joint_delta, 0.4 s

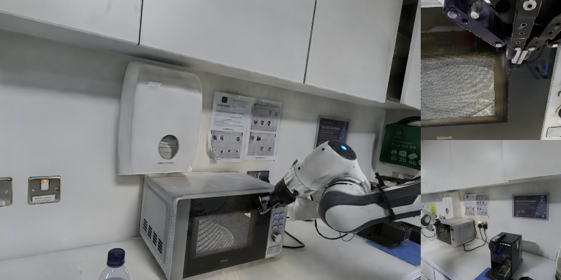R joints -40 -37 79 -132 17 159 36, 380 -499 202, 2 -70 -71, -100 2 -5, 0. Camera 965 118 490, -50 -86 -9, -86 49 11

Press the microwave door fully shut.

R692421344458509388499552
